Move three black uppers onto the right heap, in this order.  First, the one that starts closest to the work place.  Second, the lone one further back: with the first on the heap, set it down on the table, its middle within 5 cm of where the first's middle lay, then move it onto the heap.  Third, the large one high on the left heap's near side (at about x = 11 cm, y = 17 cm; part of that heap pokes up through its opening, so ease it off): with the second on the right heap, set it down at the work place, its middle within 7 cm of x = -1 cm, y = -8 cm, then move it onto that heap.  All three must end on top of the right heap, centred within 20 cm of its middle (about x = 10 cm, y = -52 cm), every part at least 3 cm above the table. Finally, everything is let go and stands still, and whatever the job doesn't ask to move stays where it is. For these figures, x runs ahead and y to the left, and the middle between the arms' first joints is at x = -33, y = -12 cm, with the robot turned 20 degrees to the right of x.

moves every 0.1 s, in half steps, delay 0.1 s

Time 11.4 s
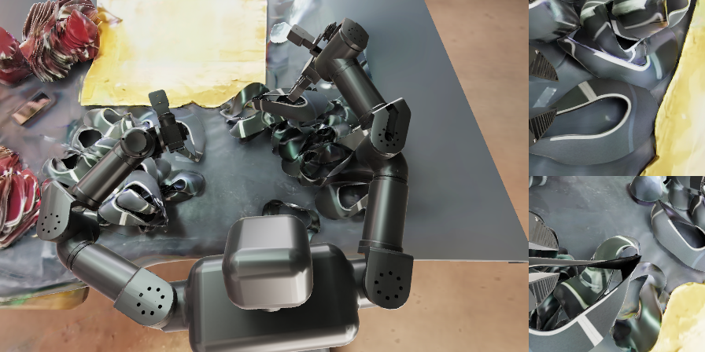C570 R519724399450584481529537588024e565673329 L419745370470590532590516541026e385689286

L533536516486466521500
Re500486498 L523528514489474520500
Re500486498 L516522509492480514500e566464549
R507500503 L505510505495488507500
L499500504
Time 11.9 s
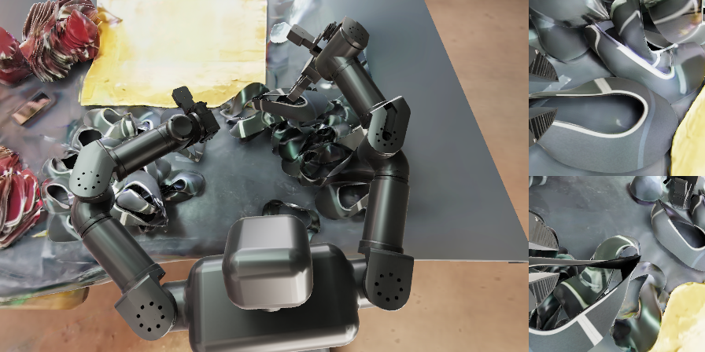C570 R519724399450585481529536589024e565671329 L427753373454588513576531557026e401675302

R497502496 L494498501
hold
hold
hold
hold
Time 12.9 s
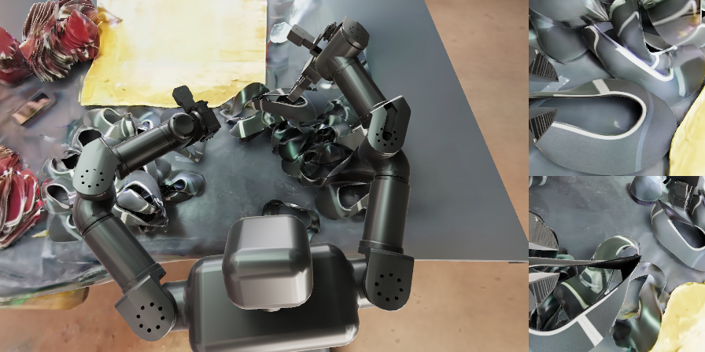C570 R519724399450584481529537588024e565671329 L426754374453587513575532558026e402674303

L464560513e503510504
L461564509e505510505
L465554508
L475546507
L480542504
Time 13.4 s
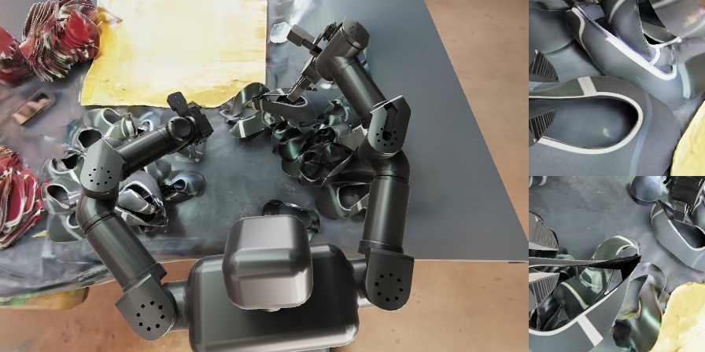C570 R519724399450584481529537588024e565671329 L418766377453587513574531559026e403677304

L488528502
L492518501
L498510500500500498474
L500504500500500498474
L500502500500500500482
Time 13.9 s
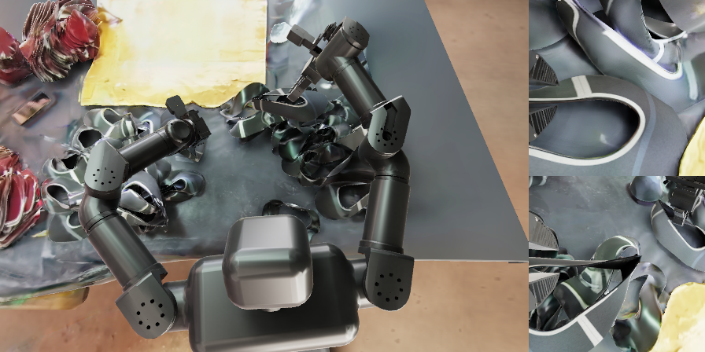C570 R519724399450584481529537588024e565671329 L416771377453587513574531559012e403680304

L505504503
L504504501
L504506501
L504500501
L506496501
L509482502
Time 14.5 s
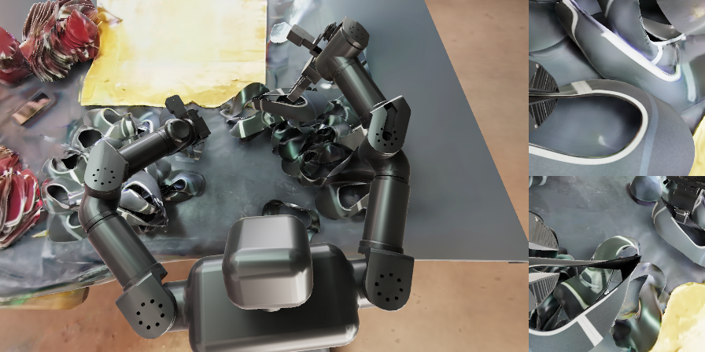C570 R519724399450584481529537588024e565671329 L416771377453587513574532559004e403679304

L509472502e502476500
L510446508e502466498
L510430510
L514422512
L514422510
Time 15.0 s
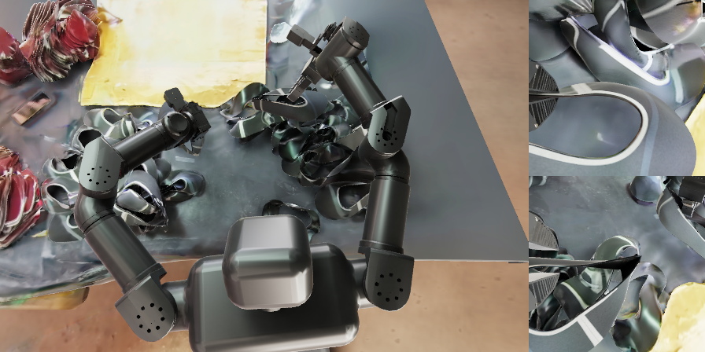C570 R519724399450584481529537588024e565671329 L418760378453587512574532559003e403674304

L512440508
L507458507
L505482503
L503492504
hold
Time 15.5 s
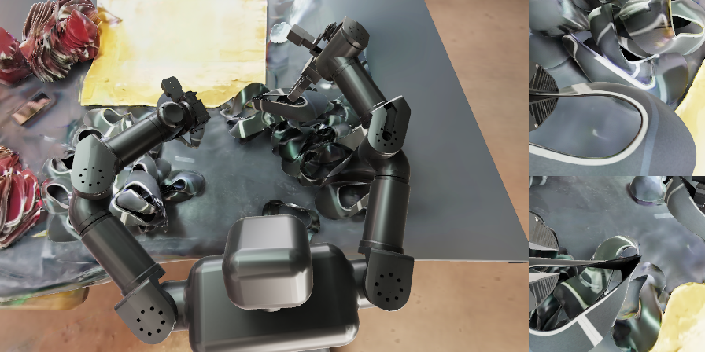C570 R519724399450584481529537588024e565671329 L419749379453587513574531559003e403669302

hold
L504496497502508500498
L505494493504516499498
L509490484508534499498
L512488475510548500498
L517486468510556500498
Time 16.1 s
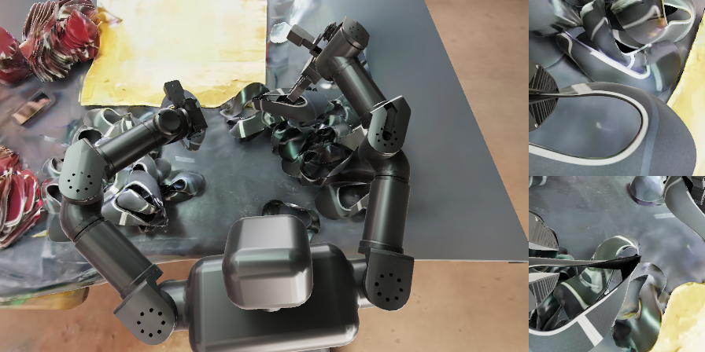C570 R519724399450584481529537588024e565671329 L421748377457587524584529546003e398667298

L519486468510558500498e449478442
L519486470511558502498e452484440
L521486470511558502498
L523488471511560502498
L524488473511560502498
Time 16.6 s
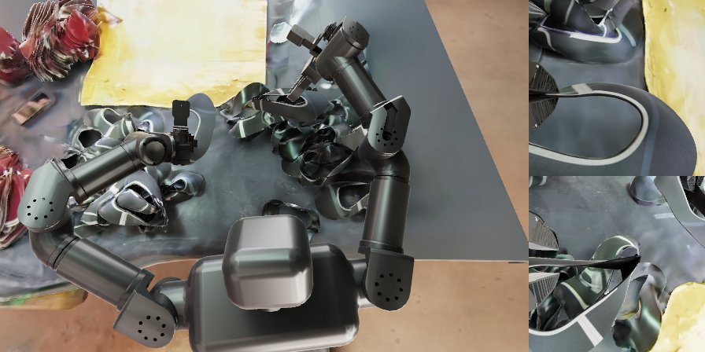C570 R519724399450584481529537588024e565671329 L426745370476583551596528500003e385664283

L526490475511558502498
L528490477509558504498
L531492478509558504498
L533490482511558504498e473532452
L535494481509558506498e476534458
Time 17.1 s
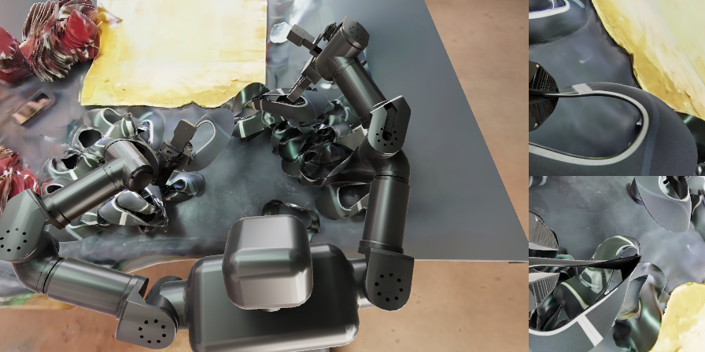C570 R519724399450584481529537588024e565671329 L433743364505577563582533453003e377667270

L539500483507556507498
L542502486507558507498
L542506486508558509498
L545508490508556511498
L550510495508556511498
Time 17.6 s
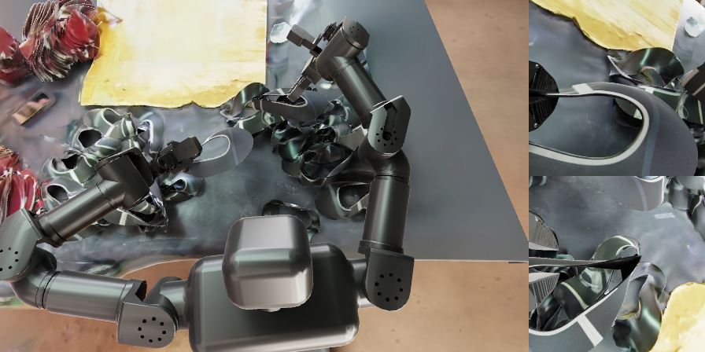C570 R519724399450584481529537588024e565671329 L443742361533574559545543422003e373673263

L551516499508556513498
L551524499506556513498e510512531
L551530501507558515498e514514542
L552530505509556515498
L552544505508556513498
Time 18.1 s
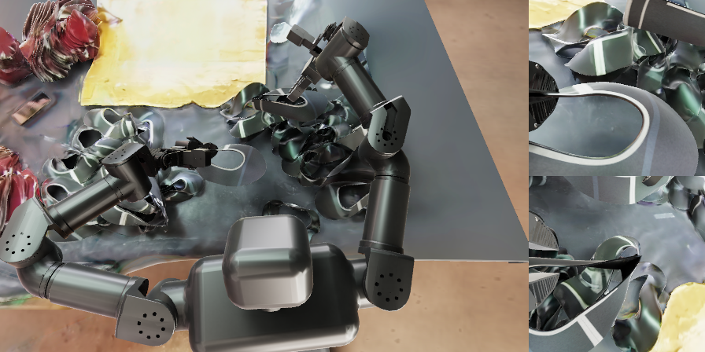C570 R519724399450584481529537588024e565671329 L457746361551574543495553415003e376675269

L551556503506556513498
L535572502504542513498
L527576503504530509498
L514578499501516506498e521538535
L504576497498508502498e514542522
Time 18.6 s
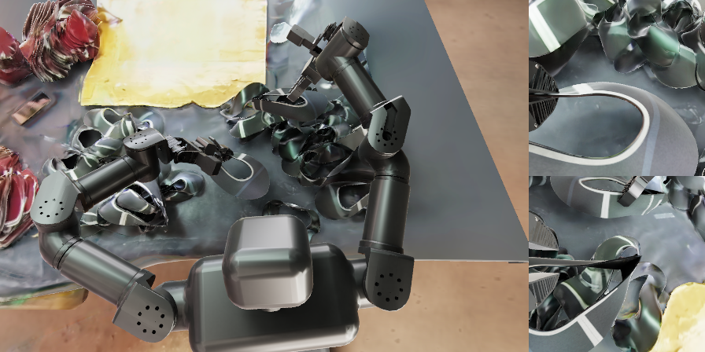C570 R519724399450584481529537588024e565671329 L467760362557577527459556428003e383677284

L502554498
L502536498
L502520498
L501516496
L500510498
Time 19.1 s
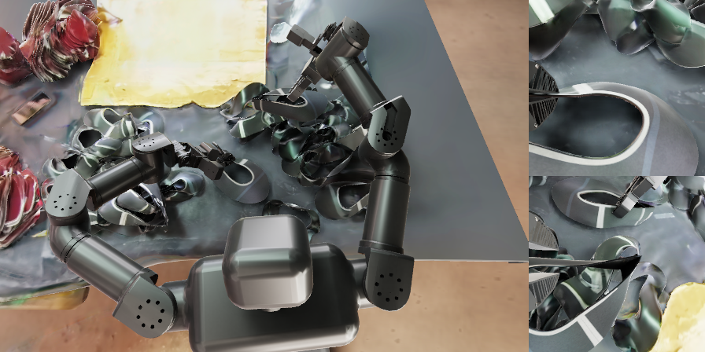C570 R519724399450584481529537588024e565671329 L468769362558578525457555429003e385682287

L500506498
L500504498
L502504498
L502504498
hold
hold
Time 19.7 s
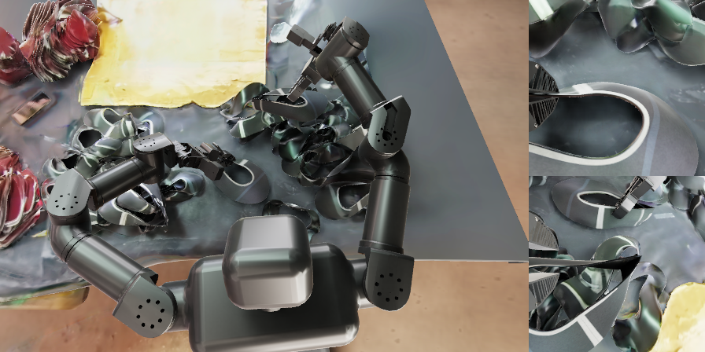C570 R519724399450584481529537588024e566671329 L468770362558578525457555429003e386683288

hold
R488504488505502495500 L500500500500500500514
R475508474509504492500 L500500500500500500513
R454508449514502489500 L500500500500500500511
R444514437520502486500
R441516432520502486500 L493490495
R446520437518502489500 L484480493
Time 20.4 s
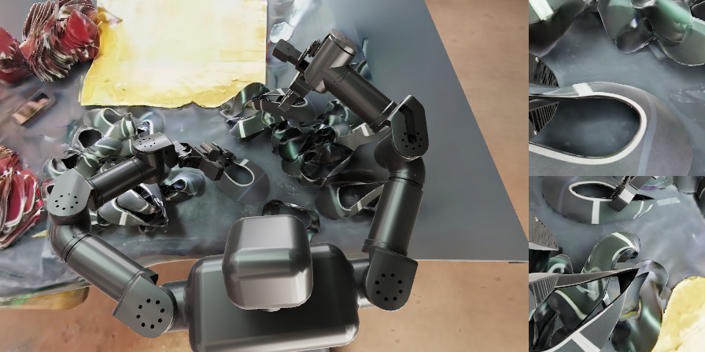C570 R511727390458591495537522590024e575671327 L468770362558578525457555429014e385682287

R451518446517502491500 L470458489
R454518449515502493500 L459442485
R457518453513500496500 L447428477499494496500
R465516462513502496500 L442422470499492494500
R470518467513504496500 L429422454496482487500
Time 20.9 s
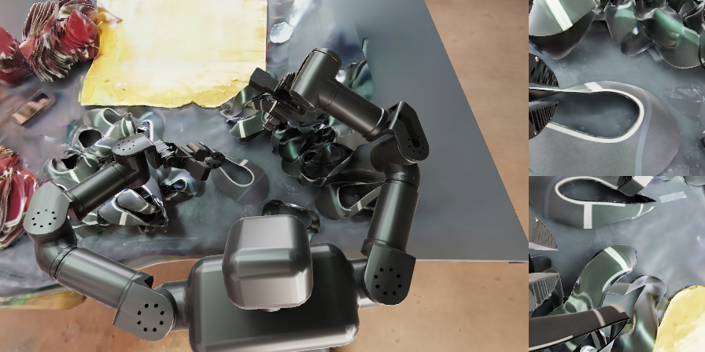C570 R500732378465593511540505591024e576677328 L458759357558578525458554427015e378680275

R471520467513502496500 L422424439492472481500e452524358
R469524463513502496500 L412430431490466479500e463536342
R465526462513502496500 L414432430488466480500
R458532457515502495500e500492500 L410440431485464484500
R457538453519504494500e502484500 L408440431484464489500
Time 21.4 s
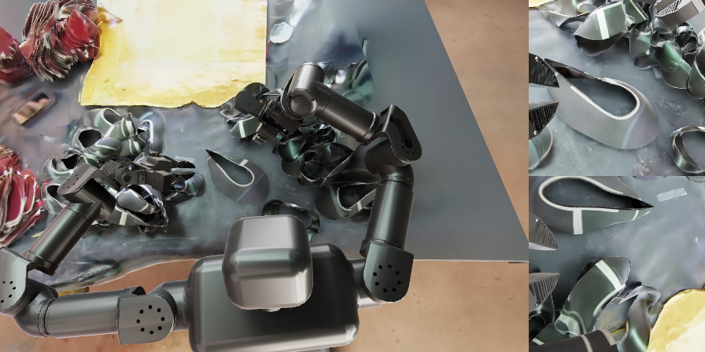C570 R491737369469592525543491590024e574682328 L436742340561572532487550414015e370685242

R458546449527504493500 L404442432482466493500
R450554440529502493500 L400448433481466495500
R437564424530500495500 L399454435478464500500
R433568423532500498500 L396460434474464503500e524492431
R450558436522500498500 L394466434471466507500e517478450
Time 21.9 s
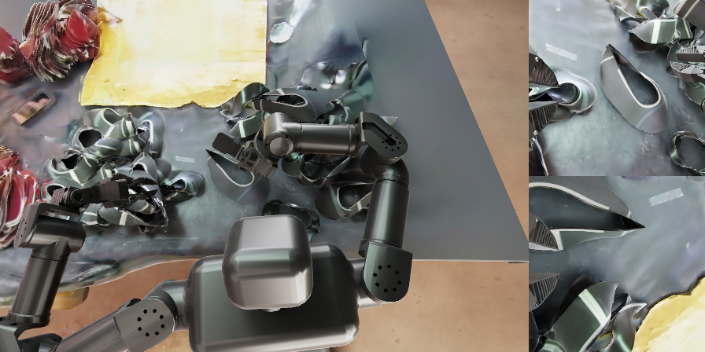C570 R477748357475583550547465581024e569685329 L410731322553577535517530406015e375691215

R464544450514500497500 L389478429465466510500
R482518481508500501500 L392484434464468513500
R494510487e494488503 L395490440464470515500
Re501476504 L423494457474480513500
L450496473481486510500e498466500
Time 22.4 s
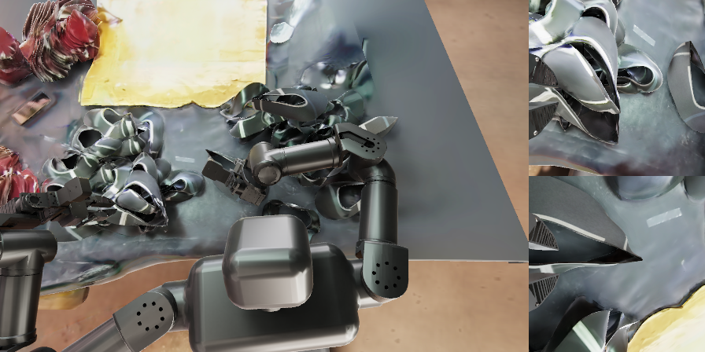C570 R471755349475578558547458577024e563692329 L384728305537591521541504409015e377686209

L477498486491494504500e500472500
L493498495
hold
hold
hold
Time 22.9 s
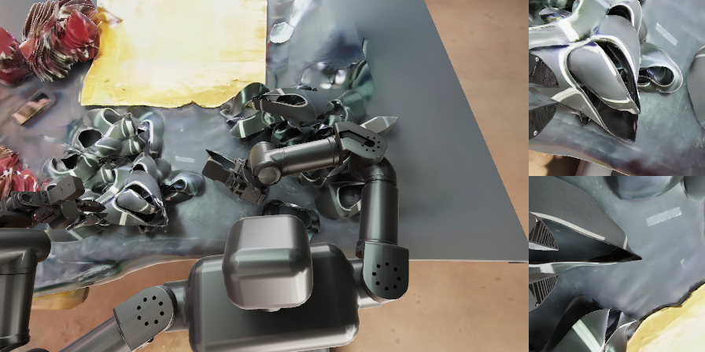C570 R471755349475578558547457577024e563690329 L380727302533593517545500411015e377682209

R498510509
R493520518
R490538534
R486552543
R488554545502502498500
R489552539
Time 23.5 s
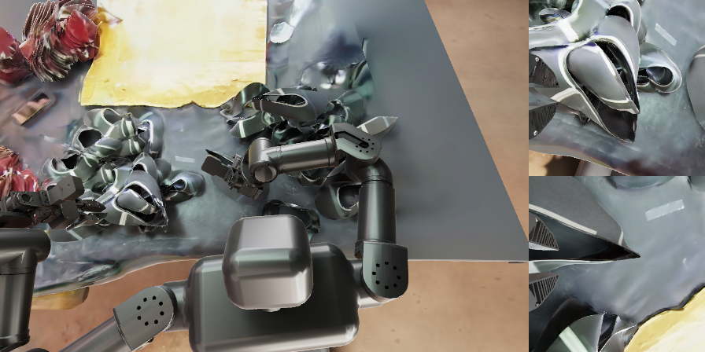C570 R468763357474577558547457577024e560693329 L380727302533593517545500411015e377682209

R489544530
R492534524
R495522515
R496514511
R497506505500500500476
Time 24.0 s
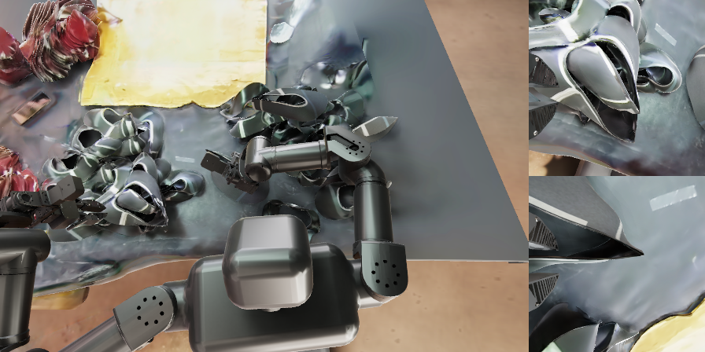C570 R466771363475577559547456577024e557696328 L380727302533593517545500411015e377682209

R498502502500500500476
R500502500500500500484e500510498
R499504496e500512498
R499506496
R499506496
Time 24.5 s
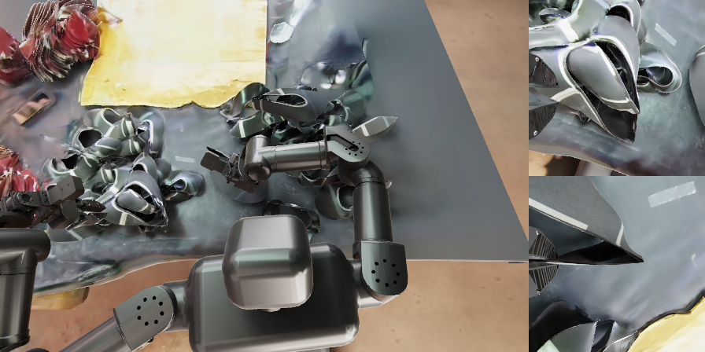C570 R466771364475577559547456577003e556697328 L380727302533593517545500411015e377682209

R499498496
R499492496
R499472496
R500452502
R498420509
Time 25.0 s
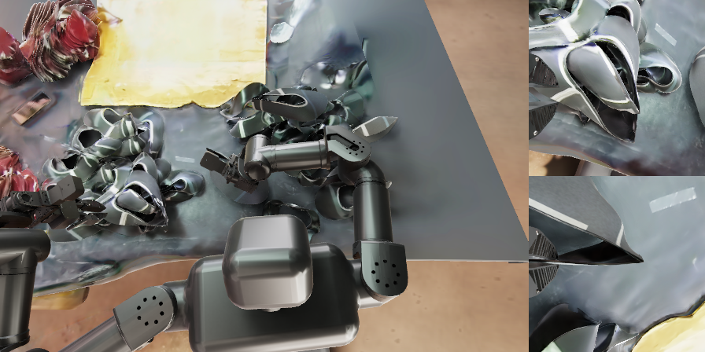C570 R466769362476578557546457578003e556695328 L380727302533593517545500411015e377682209

R498404509
R496418509e503474504
R500440510e502488502
R501474504
R499486506
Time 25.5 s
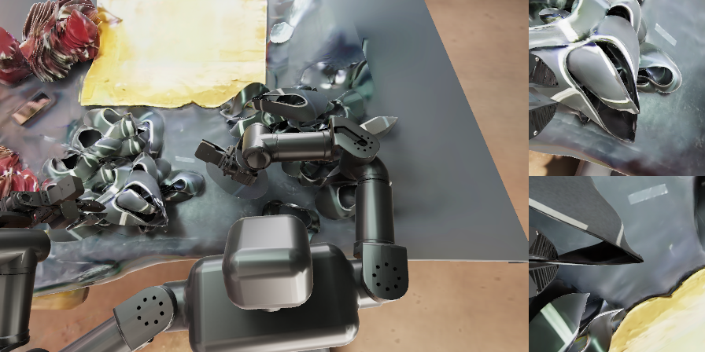C570 R466753362476578558546457578003e557689329 L380727302533593517545500411015e377682209

R501494506
R501494506
R501494506
R501494506
R501494504
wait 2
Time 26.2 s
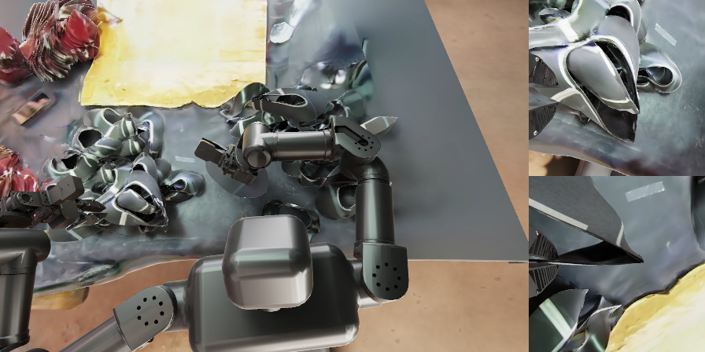C570 R466752363475577558546456577003e558689329 L380727302533593517545500411015e377682209

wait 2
R516492499500494500498
R532482498500486500498
R563464501504474499498
R583452499504464501498
R596454503504464501498
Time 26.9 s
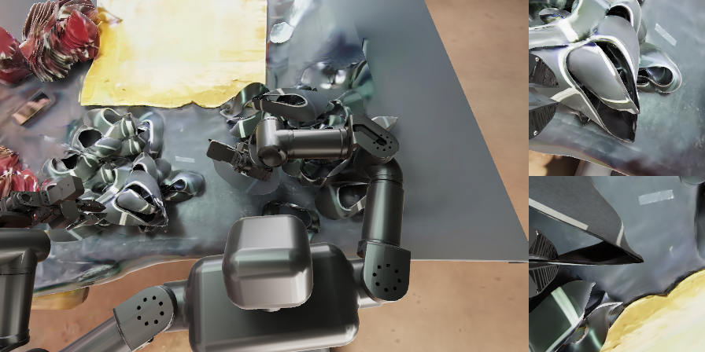C570 R475748363468577555535456583003e570686328 L380727302533593517545500411015e377682209

R594458501506466499498
R594468501506466499498
R596472503504468499498
R605482505504470499498
R607486509504472499498e616498399
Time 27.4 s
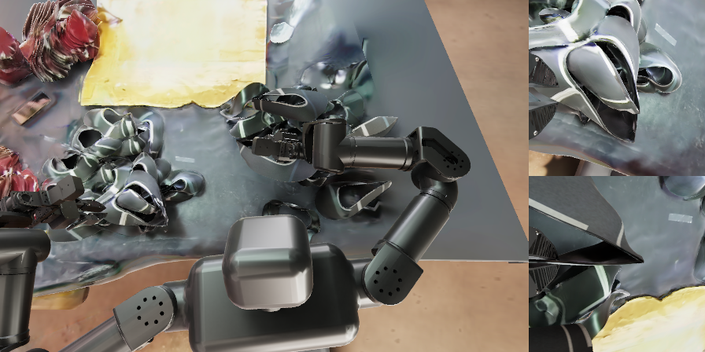C570 R500739365452575546509452587003e603680315 L380727302533593517545500411015e377682209

R612500510504474497498e599512396
R612506514502474498498
R608520515502476498498
R604524522502482498498
R576542513500486498498
